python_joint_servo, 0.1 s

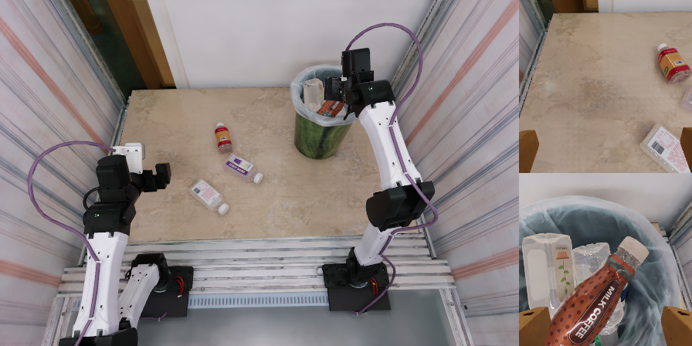R joints 10 102 115 -55 16 6, 474 -267 340, 75 -15 -64, -12 -99 10, 72. L joints 2 42 51 -43 0 -1, 258 313 264, 82 3 -57, 4 -100 0, 92. Camera -161 -1 969, 49 -1 -87, -2 -100 0
right.servo_j([0.183, 1.773, 1.999, -0.954, 0.283, 0.113])
right.gripper.move(0.072)
left.servo_j([0.036, 0.736, 0.886, -0.746, 0.004, -0.021])
left.gripper.move(0.092)

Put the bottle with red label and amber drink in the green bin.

right.servo_j([0.379, 1.932, 2.376, -1.308, 0.515, 0.085])
right.gripper.move(0.091)
